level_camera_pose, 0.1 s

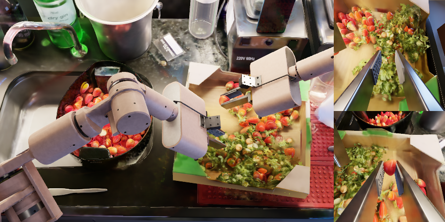R 156 816 450, -70 71 2, 5 2 100, 18. L 127 817 342, 64 77 0, 0 -1 -100, 25. Camera 896, 0 89 46, 100 0 0
R539704362430571502505502600018 L532704336564577500500499400025

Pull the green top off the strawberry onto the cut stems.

R539704362430571502505502600017 L518697338564577499499499400033
